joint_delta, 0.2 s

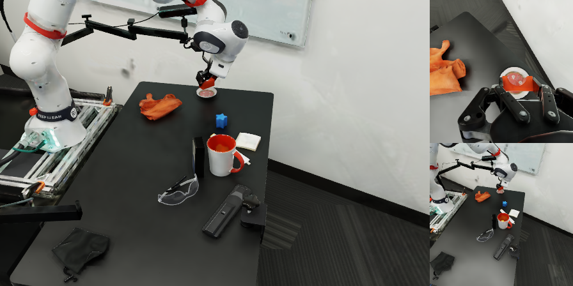R joints 18 32 12 -110 31 124 50, 442 375 71, -42 38 -82, 68 73 -1, 60. Camera 725 -924 819, -15 76 -63, 98 19 0

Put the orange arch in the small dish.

R501506502500507509503459
